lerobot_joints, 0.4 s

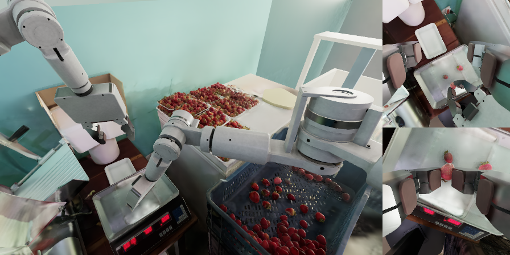R joints -9 116 -2 -45 76 60 14, 472 232 162, 23 38 -90, 85 -53 0, 21. L joints -19 65 -6 -78 95 -96 118, 603 301 392, 37 5 -93, 14 -99 0, 101. Torso joints 362. Base. Camera 60 0 874, 78 1 -62, 1 -100 -1
{"right_j1.pos": -8.8, "right_j2.pos": 115.7, "right_j3.pos": -1.6, "right_j4.pos": -45.5, "right_j5.pos": 76.4, "right_j6.pos": 60.5, "right_j7.pos": 13.7, "right_grip.pos": 21, "left_j1.pos": -19.2, "left_j2.pos": 64.7, "left_j3.pos": -6.1, "left_j4.pos": -78.1, "left_j5.pos": 94.8, "left_j6.pos": -96.3, "left_j7.pos": 118.2, "left_grip.pos": 99, "t1.pos": 361.7, "forward.pos": 0.0, "left.pos": 0.0, "turn_left.pos": 0.0}

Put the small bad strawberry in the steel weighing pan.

{"right_j1.pos": -9.1, "right_j2.pos": 115.7, "right_j3.pos": -1.4, "right_j4.pos": -45.4, "right_j5.pos": 76.0, "right_j6.pos": 60.5, "right_j7.pos": 13.7, "right_grip.pos": 20, "left_j1.pos": -19.2, "left_j2.pos": 64.7, "left_j3.pos": -6.1, "left_j4.pos": -78.1, "left_j5.pos": 94.8, "left_j6.pos": -96.3, "left_j7.pos": 118.2, "left_grip.pos": 99, "t1.pos": 361.7, "forward.pos": 0.0, "left.pos": 0.0, "turn_left.pos": 0.0}
